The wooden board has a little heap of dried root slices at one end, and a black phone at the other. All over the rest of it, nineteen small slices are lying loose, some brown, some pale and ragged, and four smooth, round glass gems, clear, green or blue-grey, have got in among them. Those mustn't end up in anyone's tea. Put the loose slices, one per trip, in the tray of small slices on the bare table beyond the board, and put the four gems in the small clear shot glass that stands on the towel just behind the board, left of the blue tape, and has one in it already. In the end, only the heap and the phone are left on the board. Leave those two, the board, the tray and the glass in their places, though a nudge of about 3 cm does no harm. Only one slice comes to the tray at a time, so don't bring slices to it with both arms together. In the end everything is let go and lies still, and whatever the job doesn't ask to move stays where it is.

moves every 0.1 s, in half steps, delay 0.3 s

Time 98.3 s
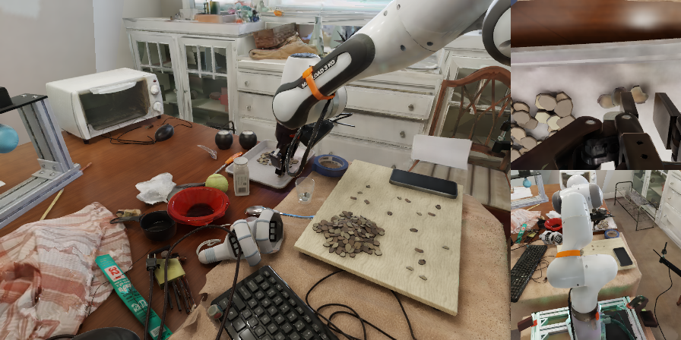C530 R520620450489599511441503419023e594504360

R490502501
R494502500
hold
hold
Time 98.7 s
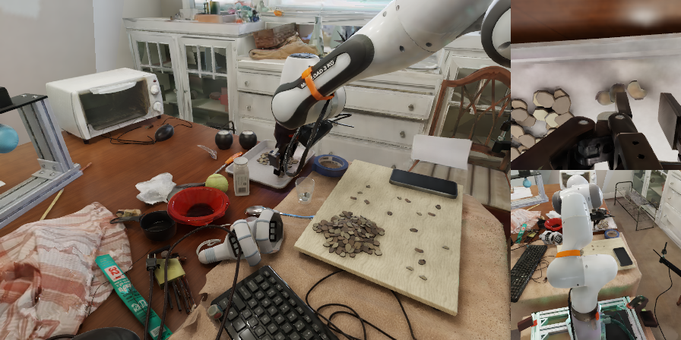C530 R519620451489599512441503420027e594504360

hold
R504498499
R504498499
R504498499
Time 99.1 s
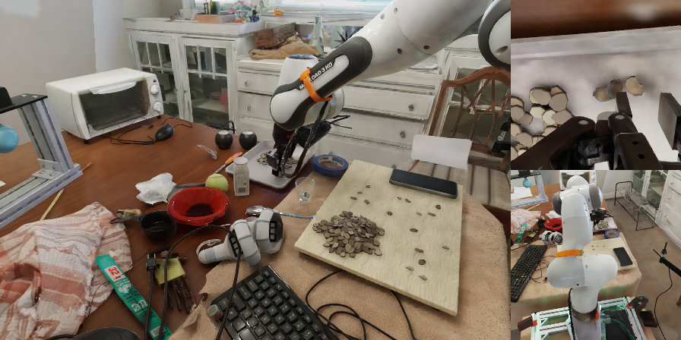C530 R518621451488599512440502420027e594505360

R504498499
R504498499
R504500499
hold
hold
